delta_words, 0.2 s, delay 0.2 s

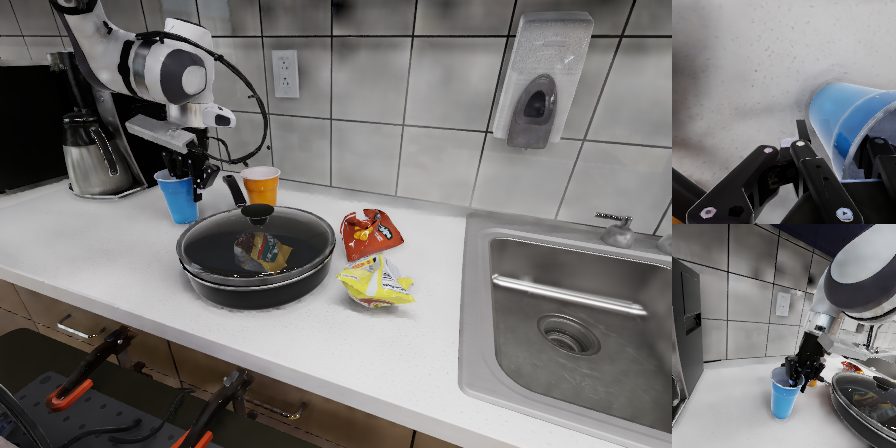R -330 295 702, -20 98 5, -92 -20 35, 32. Camera 370, 1 46 89, 100 -1 0

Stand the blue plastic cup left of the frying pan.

R down 3 away 5 tipaway 1 tipright 1 close 30
